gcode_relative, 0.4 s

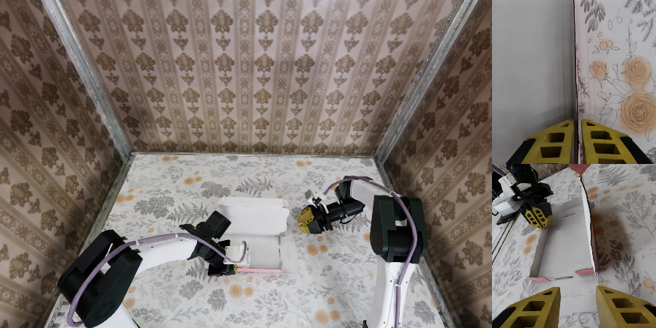R 350 -165 99, -16 90 -40, 93 0 -37, 27. L 225 55 27, -3 -49 -87, -100 2 2, 1. Camera -81 7 856, 67 2 -74, 3 -100 0

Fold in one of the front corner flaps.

T1 G91 G1 X-16.2 Y-13.9 Z-8.6 A-4.5 B9.2 C-11.5 S27.9
T2 G91 G1 X0.0 Y0.0 Z0.0 A0.0 B0.0 C0.0 S0.0
